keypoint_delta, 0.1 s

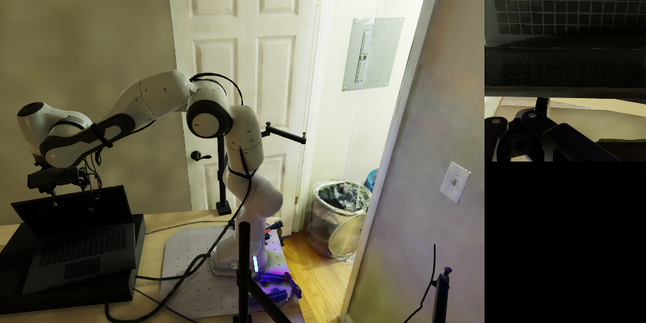R -582 651 853, -4 98 18, -95 2 -31, 83. Camera 954, 0 52 86, 100 0 0

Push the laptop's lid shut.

R530539428492496520484492517
